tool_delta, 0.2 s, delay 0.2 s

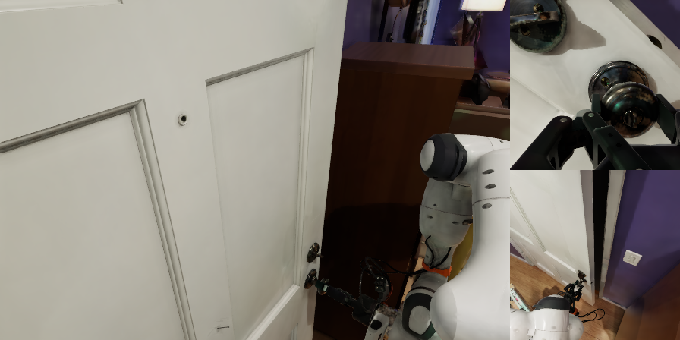R 178 809 657, -78 1 63, 41 77 49, 53. Camera 623, -2 51 86, 100 3 0

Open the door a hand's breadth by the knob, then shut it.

R503498548505496499460
